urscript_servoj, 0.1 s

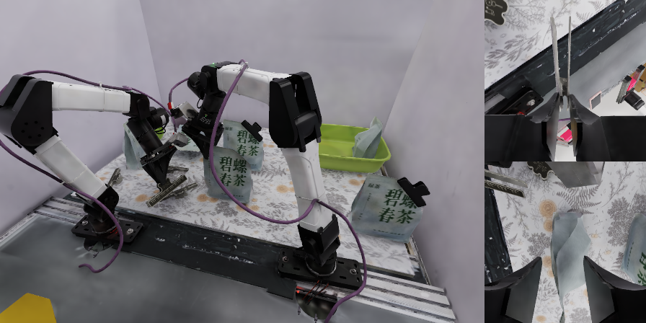R joints 54 113 111 -68 -13 -29, 231 52 179, 1 39 -92, 100 -7 -2, 48. L joints -18 75 52 -69 35 2, 120 164 124, -20 -53 -82, -27 -78 57, 12. Camera -365 -186 576, 80 17 -57, 20 -98 -1
servoj([0.9400, 1.9657, 1.9338, -1.1855, -0.2353, -0.5094]) # right
rq_move(125) # right
servoj([-0.3229, 1.3044, 0.9055, -1.2016, 0.6049, 0.0298]) # left
rq_move(221) # left

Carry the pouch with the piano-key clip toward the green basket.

servoj([0.9395, 1.9688, 1.9316, -1.1874, -0.2377, -0.5092]) # right
rq_move(137) # right
rq_move(255) # left
